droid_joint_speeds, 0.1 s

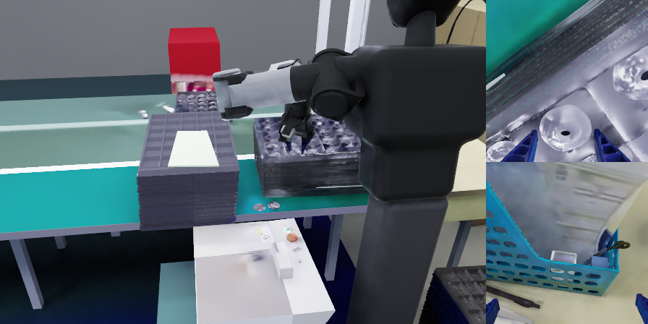R joints 1 -49 -14 -126 -50 61 -86, 444 -334 235, 79 19 -58, 26 -97 4, 103. L joints -39 71 -37 -135 68 87 -119, 290 214 168, 9 -3 -100, 61 79 4, 46. Camera -939 559 813, 87 -11 -48, -13 -99 0

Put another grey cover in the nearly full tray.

[0.00, 0.00, 0.00, 0.00, 0.00, 0.00, 0.00, 0.00, 0.00, 0.00, 0.00, 0.00, 0.00, 0.00, 0.00, 0.47]
